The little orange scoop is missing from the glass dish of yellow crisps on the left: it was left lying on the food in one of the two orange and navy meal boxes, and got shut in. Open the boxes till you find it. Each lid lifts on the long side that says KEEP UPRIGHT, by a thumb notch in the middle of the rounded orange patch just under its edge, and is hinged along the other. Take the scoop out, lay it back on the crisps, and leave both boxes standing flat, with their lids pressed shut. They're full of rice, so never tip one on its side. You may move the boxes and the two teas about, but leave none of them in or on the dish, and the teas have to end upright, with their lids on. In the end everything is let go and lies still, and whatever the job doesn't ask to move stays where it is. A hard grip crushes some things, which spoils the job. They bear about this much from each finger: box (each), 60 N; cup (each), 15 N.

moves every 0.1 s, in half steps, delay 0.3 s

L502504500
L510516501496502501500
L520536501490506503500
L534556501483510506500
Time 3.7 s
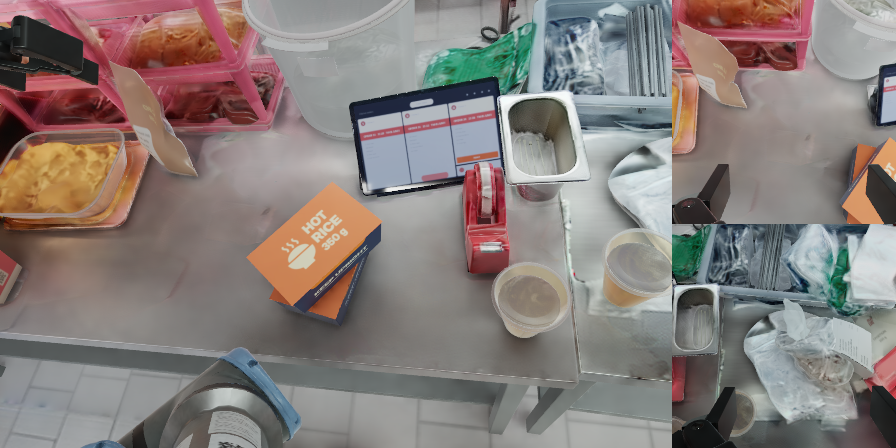C557 R595573318509587548599498486087 L411575345508587548599498486088

L544572500479512511500
L556584499478514515500
L564594495478516519500
L573600490477518523500
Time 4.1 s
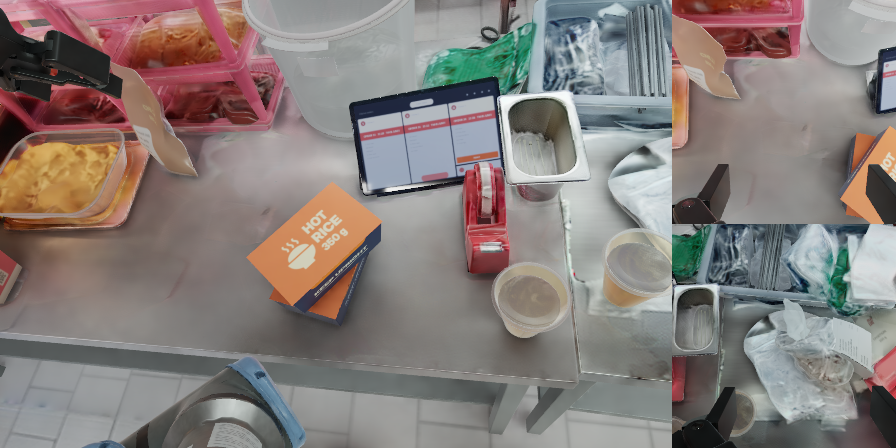C557 R595573318509587548599498486087 L416584345507592539598500481088

L581604485477518527500
L586604478482520531500
L589602472486522534500
L590596466491524538500
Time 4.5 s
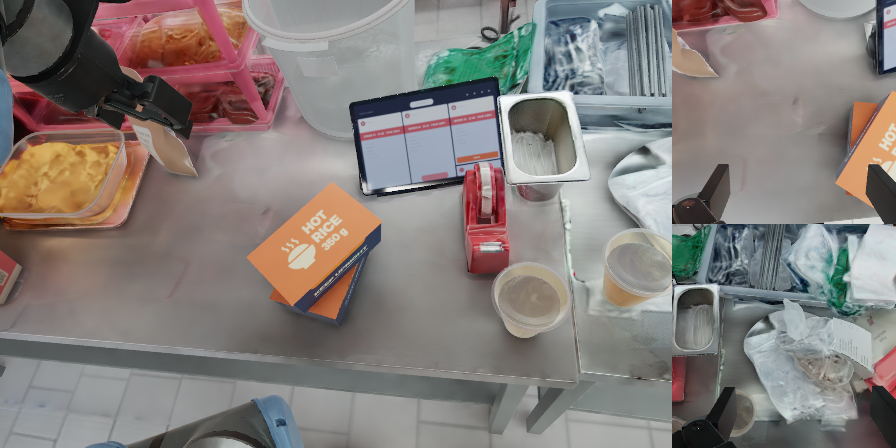C557 R595573318509587548599498486087 L429602344497597525595511470088

L589588460497526541500
L585580456503526540500
L582570453509526537500
L576560451511526535500
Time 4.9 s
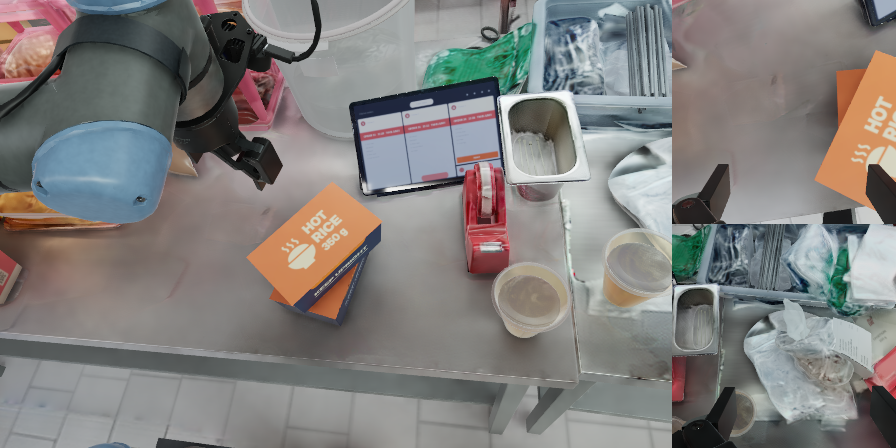C557 R595573318509587548599498486087 L446620338478595521585529456088

L570548450514526530500
L560538452516524526500
L553530457517522520500
L542524464514518516500
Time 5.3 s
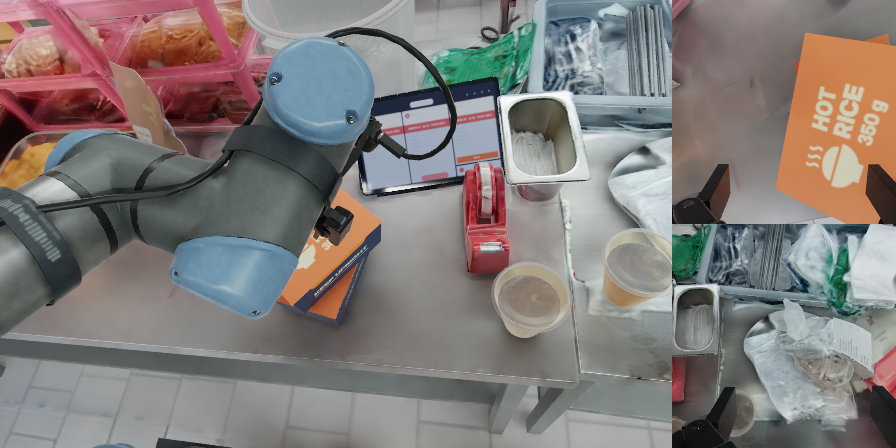C557 R595573318509587548599498486087 L460631329461586532567550445088

L531516472512514513500
L518508481507508507500
L509504491504504503500
hold
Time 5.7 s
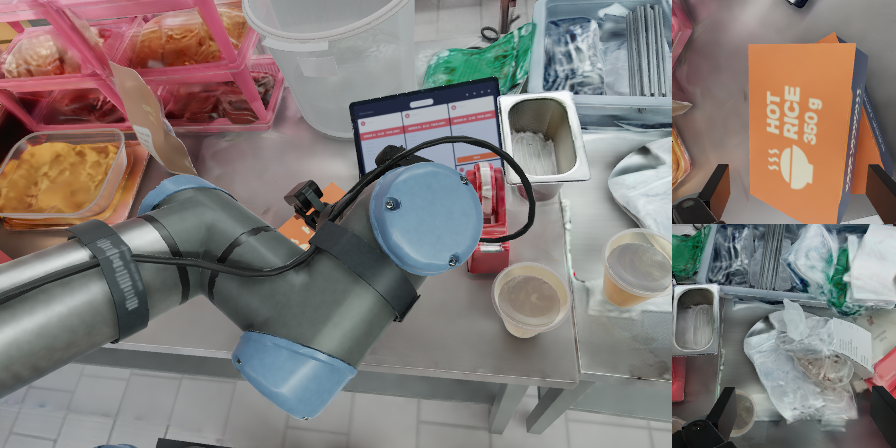C557 R595573318509587548599498486087 L468636322457578545554562443088

hold
hold
hold
L497512504500500500462
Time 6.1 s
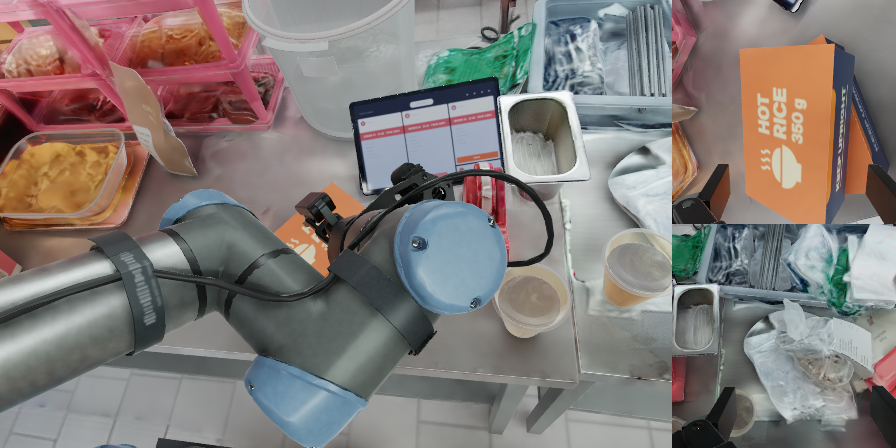C557 R595573318509587548599498486087 L470636321456577547552564444088

L495522507500500500462
L491530509500500500464
L493530507500500500481
L491532507
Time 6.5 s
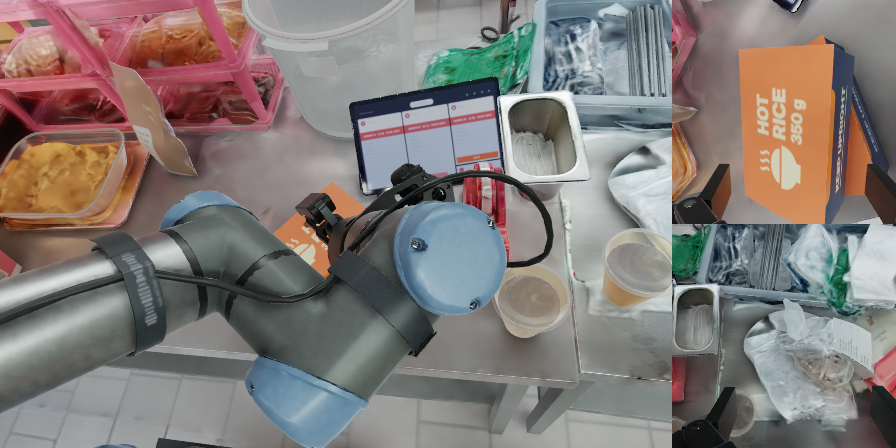C557 R595573318509587548599498486087 L469639322457577547552564444061

L493532507
L493526507
L491512509
L489502512
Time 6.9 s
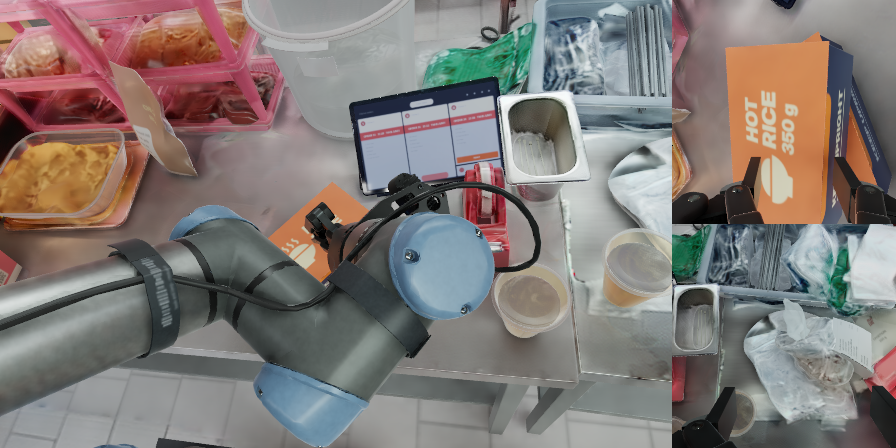C557 R595573318509587548599498486087 L468644323457577548552564444050

L489496512
L491494511
L491492509
L491492509
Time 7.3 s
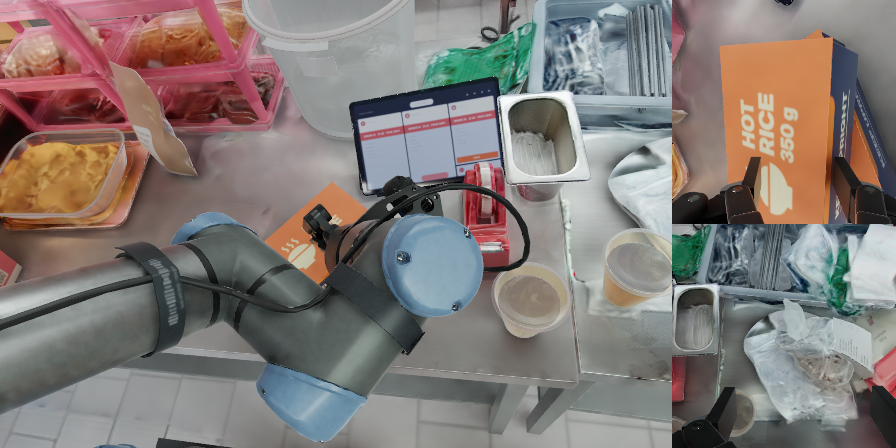C557 R595573318509587548599498486087 L466645325456577547552564444050

L493492507
L493492509
L493490507
L493488509
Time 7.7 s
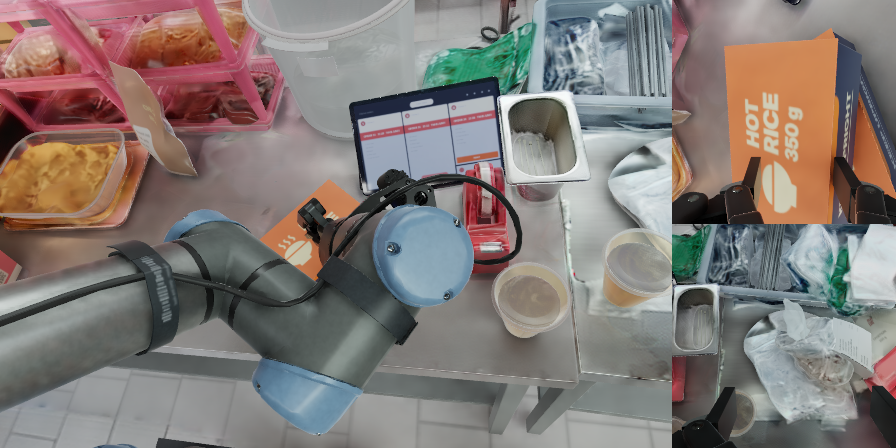C557 R595573318509587548599498486087 L465644326456577547552564444050

L493488509
L493488509
L499498504
L502506500
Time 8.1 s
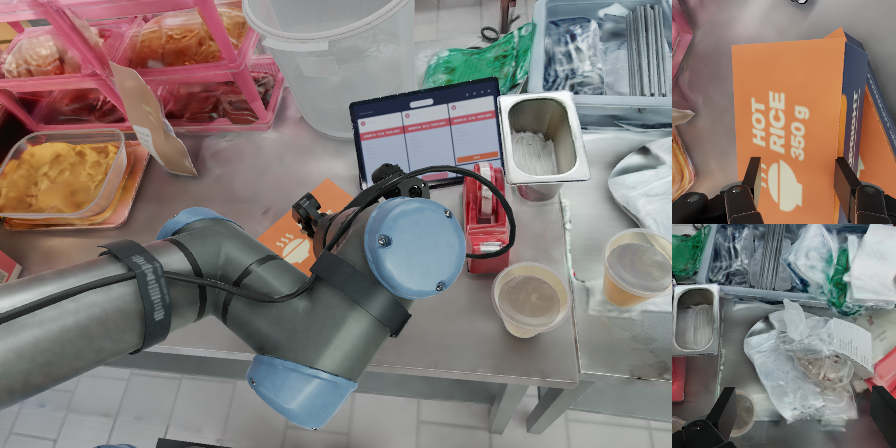C557 R595573318509587548599498486087 L464642327456577547552564444050

L500508502
L497504504
L495498507
L495498505
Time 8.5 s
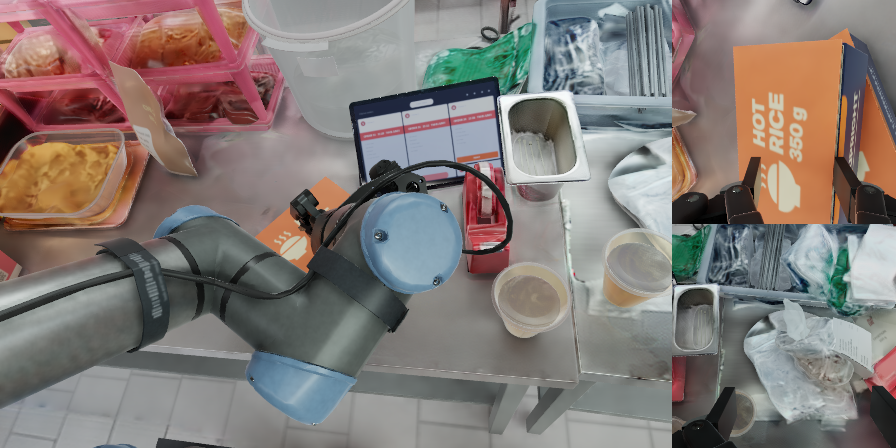C557 R595573318509587548599498486087 L463643328457577547552564444050

L495492505
L495486505
L495476507
L495468507
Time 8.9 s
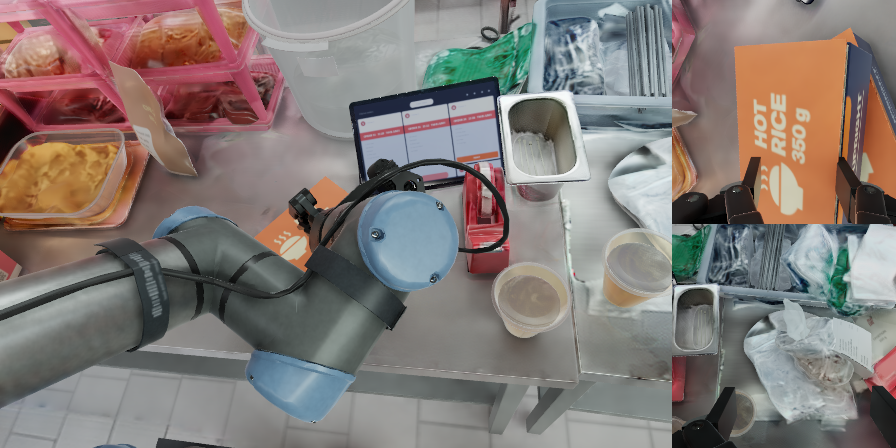C557 R595573318509587548599498486087 L462642329456577547552564444050

L490456513496500497500
L486448518493500493500
L477442527488500487500
L472442532486500486500
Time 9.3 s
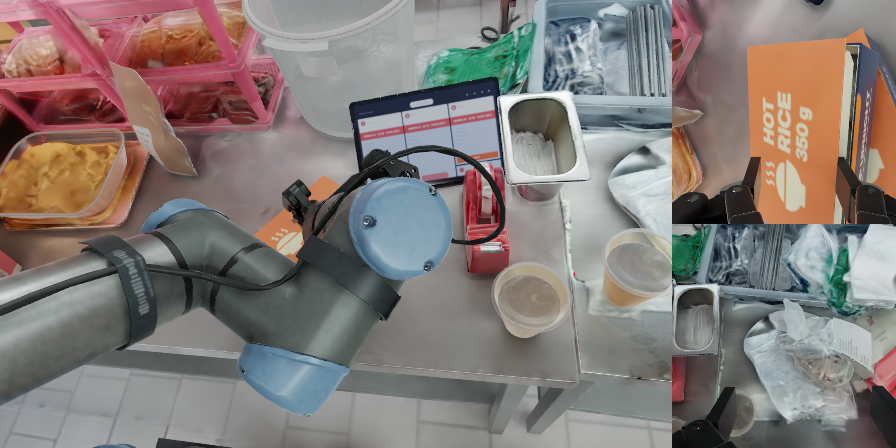C557 R595573318509587548599498486087 L461637330457577547552564443050

L461442543482500484500
L454442550482500484500
L468462535488500489500
L486484514495500495500
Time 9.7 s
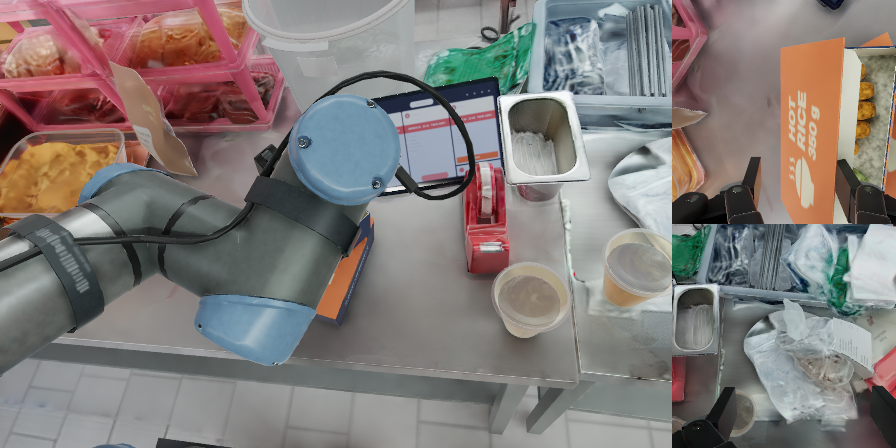C557 R595573318509587548599498486087 L456627335463584539557554438050

hold
hold
hold
hold
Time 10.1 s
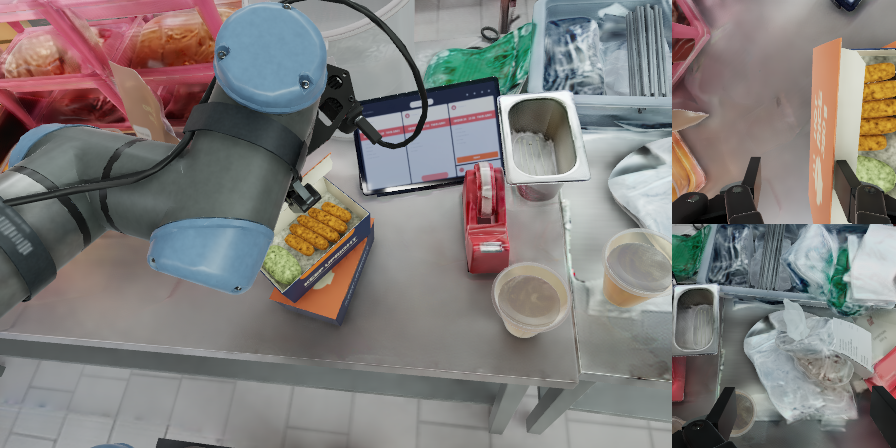C557 R595573318509587548599498486087 L452623340468588535559547435050

L493500509496498499500
L478500529487498492500
L457500554478500483500
L439496569473500477500
L436494567476500475500
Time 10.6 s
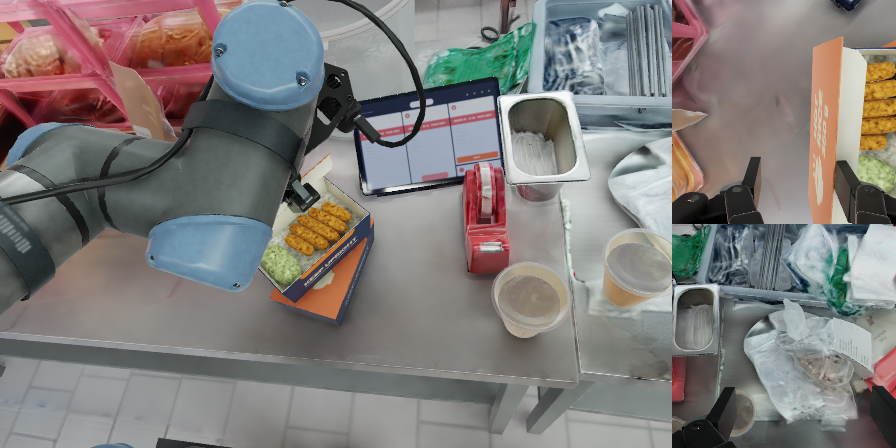C557 R595573318509587548599498486087 L451623341469590532561545434050

L452492549485500482500
L477496523495500491500
L495498507
hold
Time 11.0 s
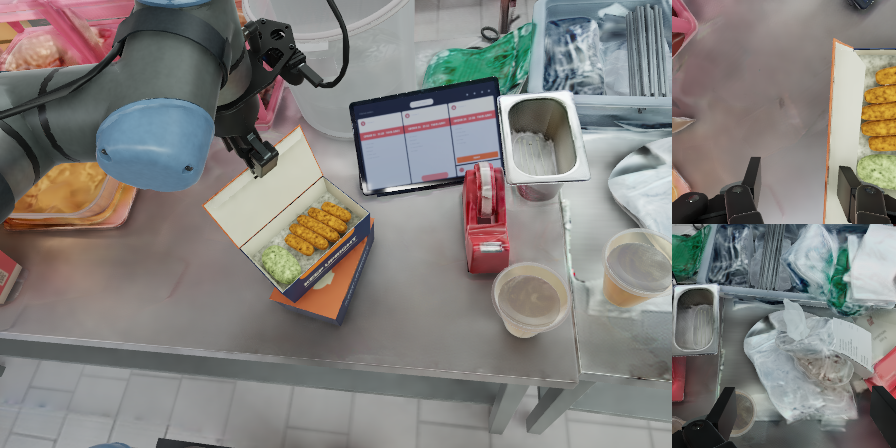C557 R595573318509587548599498486087 L440622353482597518566525429050

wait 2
L500464500
L500428500
L500436500
L500474500
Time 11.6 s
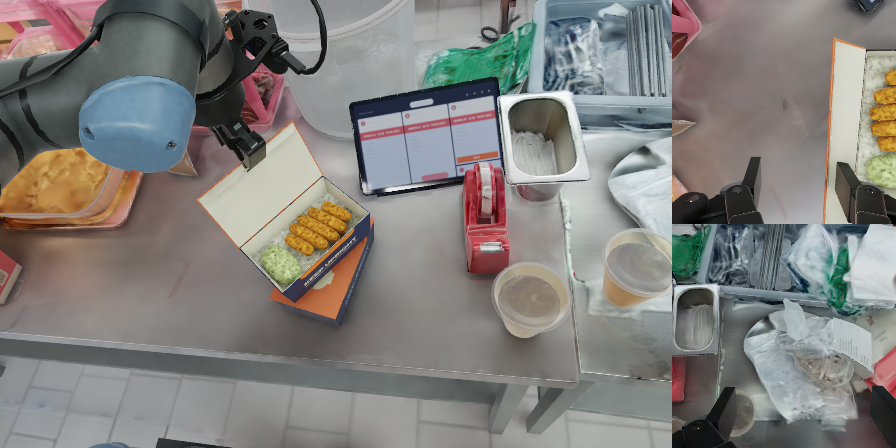C557 R595573318509587548599498486087 L440621354483597517566524429050

hold
hold
L529502474497502496500
L576504421495502493500
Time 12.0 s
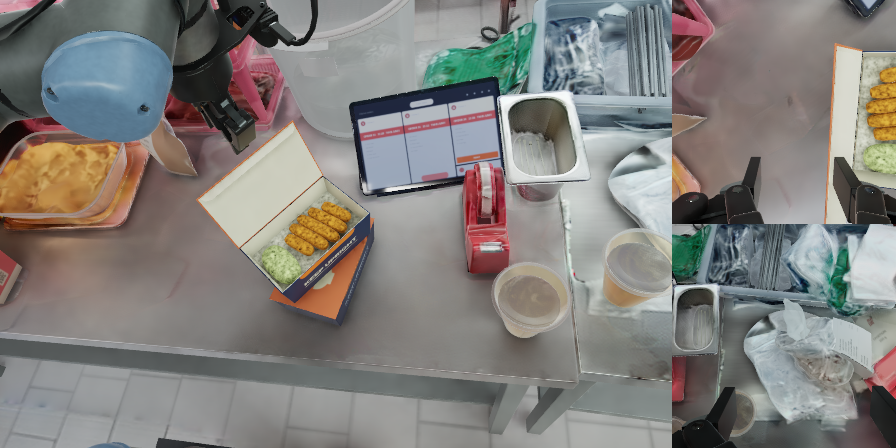C557 R595573318509587548599498486087 L440613353483597518566524429050

L593506397493500491500
L559504432495500495500
L517502480
hold
hold
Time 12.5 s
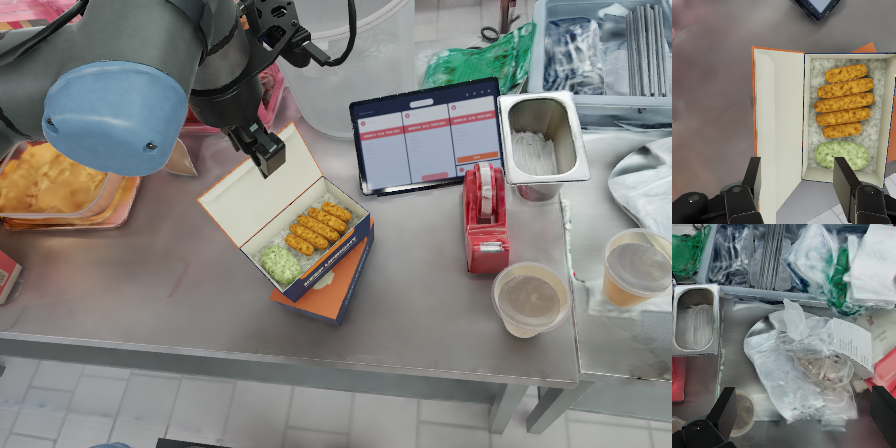C557 R595573318509587548599498486087 L452614340487598515567519428050

hold
L518532487
L554604454496500497500
L581668414493500495500
L571654412491500495500
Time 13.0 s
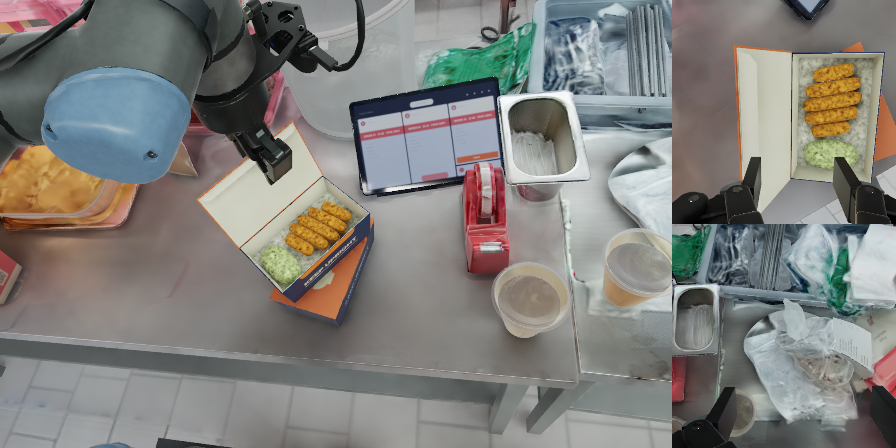C557 R595573318509587548599498486087 L453615340487598515566519428050

L535580447
L510520485
hold
hold
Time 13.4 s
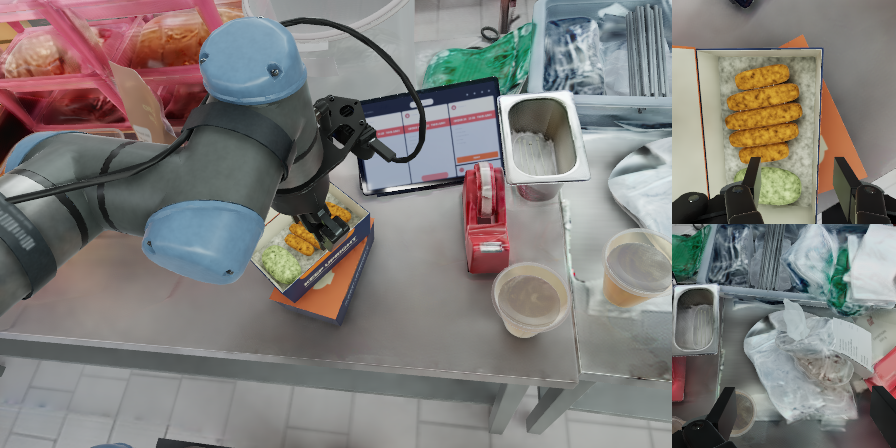C557 R595573318509587548599498486087 L464639326490599510567514427050

hold
L500512500500500500482
L500524500500500500482
L500526500500500500483
L500524500
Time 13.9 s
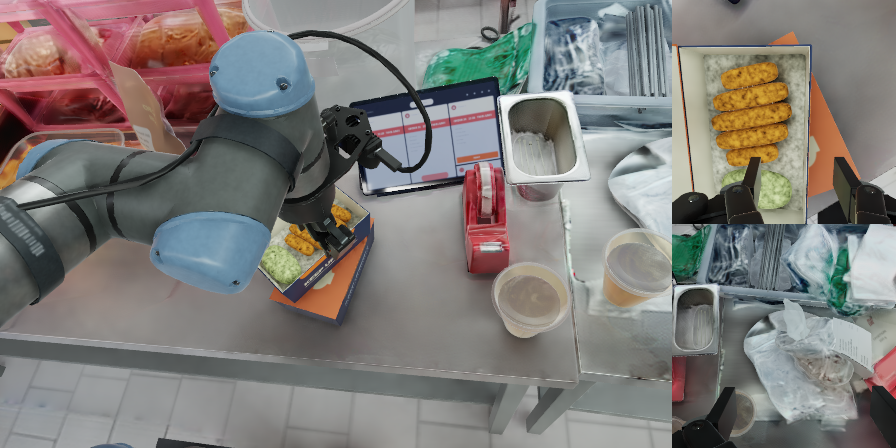C557 R595573318509587548599498486087 L465640326490599510567514427049

L500524500
L500528500
L500528500
L500526500
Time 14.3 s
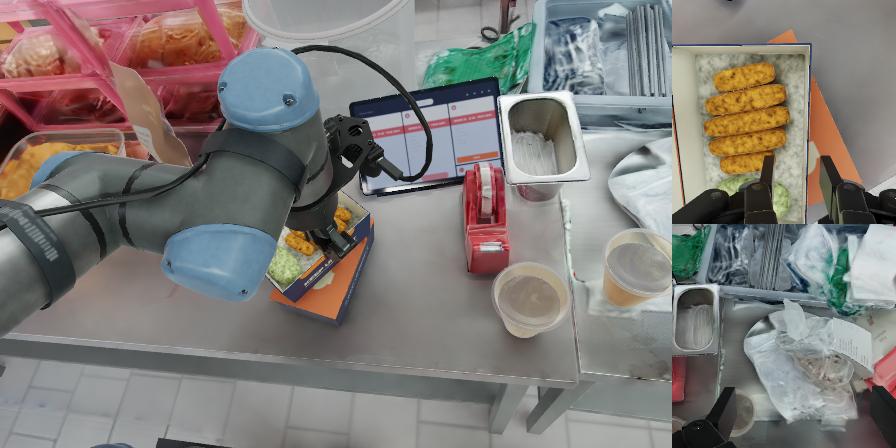C557 R595573318509587548599498486087 L465644326490599510567514427032

L500522500
L500516500
L500512500
L500506500500500500468
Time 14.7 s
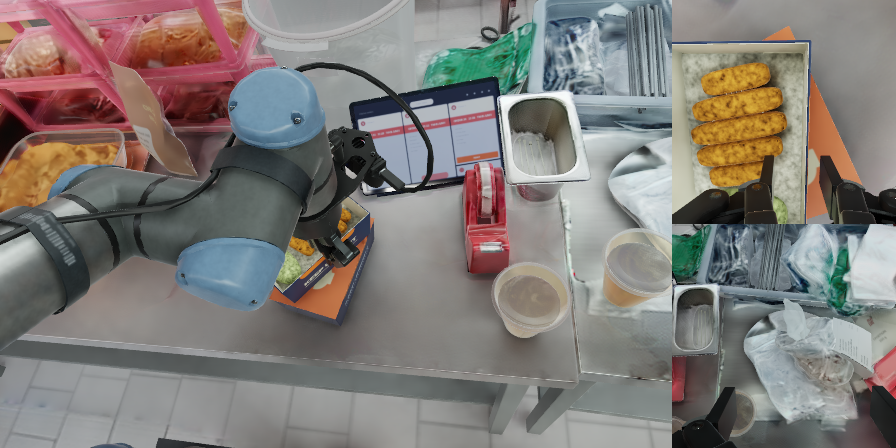C557 R595573318509587548599498486087 L465649326490599510567514427032

L500502500500500500468
L500500500500500500469
L500500500500500500486
L500500500500500500490
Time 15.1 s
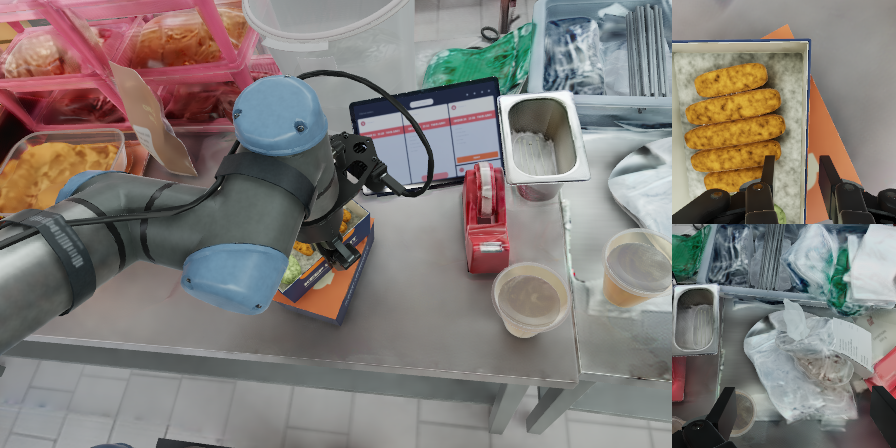C557 R595573318509587548599498486087 L465650326490599510567514427014

L500500500500500500490
L500500500500500500490
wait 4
L500494500
L500488500
L500464502
L500446502
L500410502
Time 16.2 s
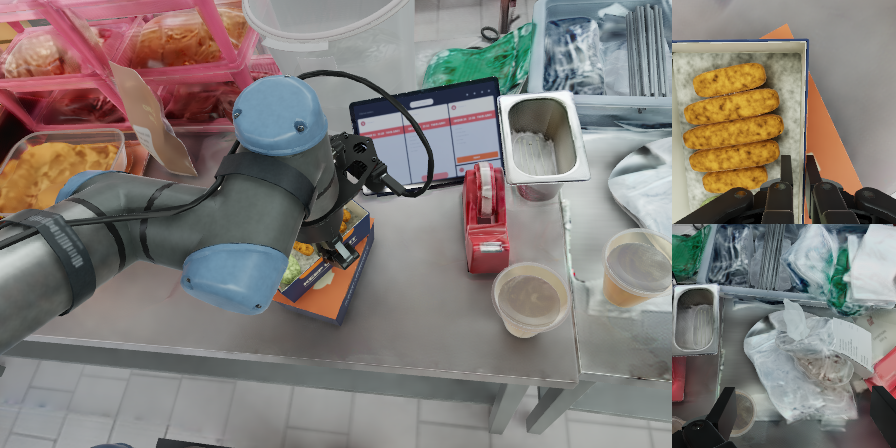C557 R595573318509587548599498486087 L465650326490599510567514427010

L500392502
L503418504
L500466502
hold
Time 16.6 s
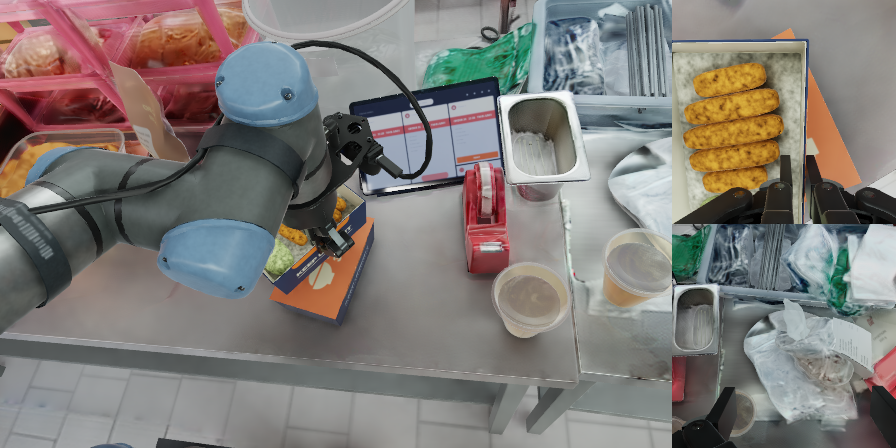C557 R595573318509587548599498486087 L465636326490599510567514427011

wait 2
L489506510500498500490
L462524531500494500490
L423550557500488500490
L383572572500482500490
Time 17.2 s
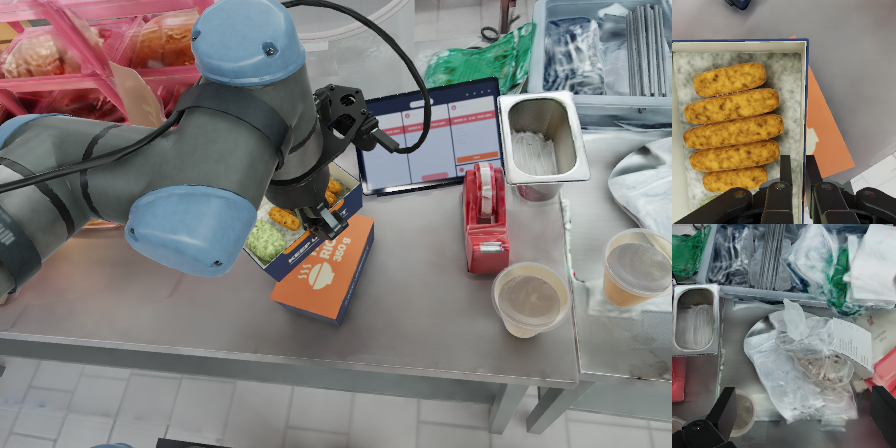C557 R595573318509587548599498486087 L464632327490599510567514427011

L350586572500478500490
L330590559500476500490
L328588541500478500490
L343576521500480500490
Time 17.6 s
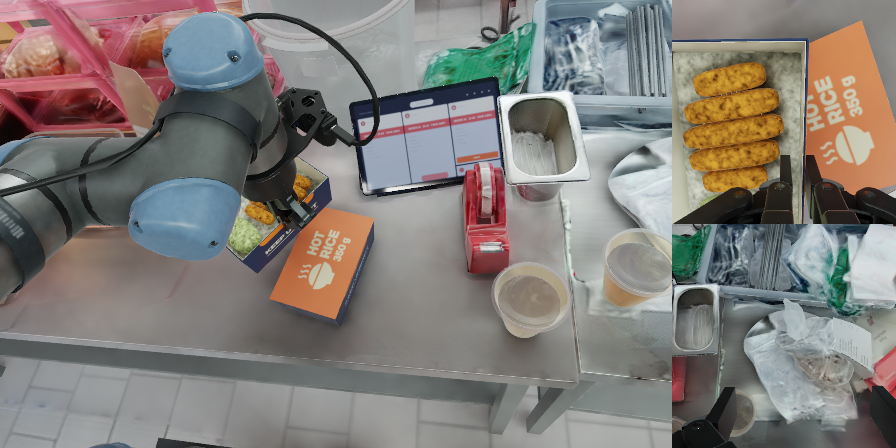C557 R595573318509587548599498486087 L445643338489599509574515434011

L374560507500484500490
L419538499500490500490
L466518499
L494504499
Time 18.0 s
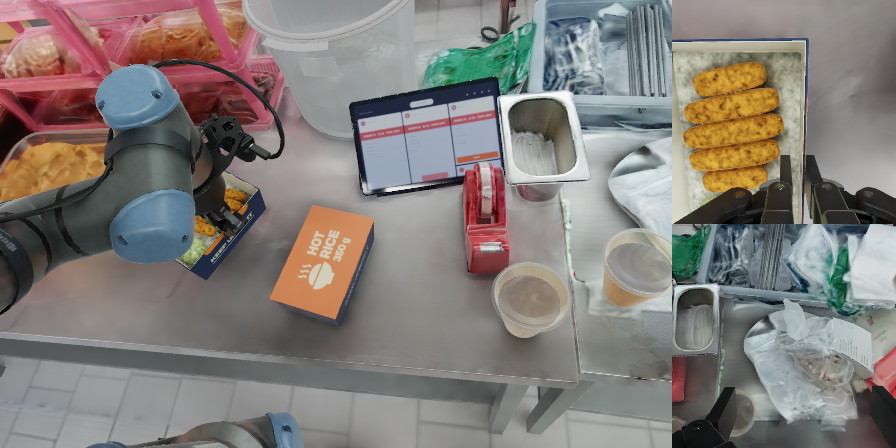C557 R595573318509587548599498486087 L416657344488599508582515445011

hold
hold
hold
L500508500
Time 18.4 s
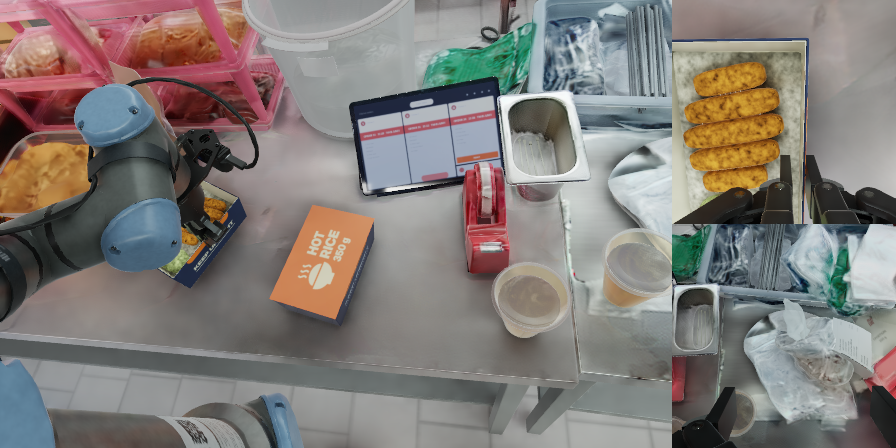C557 R595573318509587548599498486087 L412660343487599508583515446011

L500518500
L500522500
L500522500
L500516500
L500512500
L500506500500500500524
L500502500500500500524
